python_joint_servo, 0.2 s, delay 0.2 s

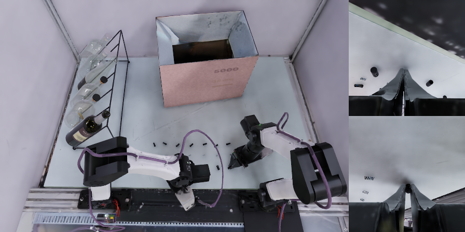R joints 15 79 33 -47 -12 79, 141 -197 12, -9 19 -98, -90 -43 1, 8. L joints -80 104 59 -50 -10 65, 104 54 12, 16 11 -98, -56 83 0, 0. Camera -183 9 954, 51 3 -86, 2 -100 -3
right.servo_j([0.259, 1.373, 0.568, -0.819, -0.209, 1.380])
right.gripper.move(0.008)
left.servo_j([-1.404, 1.810, 1.023, -0.872, -0.177, 1.131])
left.gripper.move(0.000)

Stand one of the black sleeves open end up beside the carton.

right.servo_j([0.375, 1.331, 0.694, -0.959, -0.088, 1.372])
right.gripper.move(0.000)
left.servo_j([-1.305, 1.741, 1.092, -0.960, -0.063, 1.090])
